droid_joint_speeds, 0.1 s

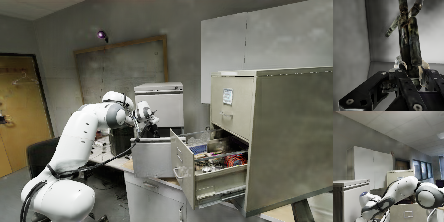R joints 14 36 1 -81 -23 120 85, 735 124 261, 17 -29 -94, 86 51 -1, 24. Camera -173 -562 784, 81 54 -23, 55 -84 -5

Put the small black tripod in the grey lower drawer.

[-0.01, 0.02, 0.00, -0.01, 0.00, 0.03, 0.00, 1.00]
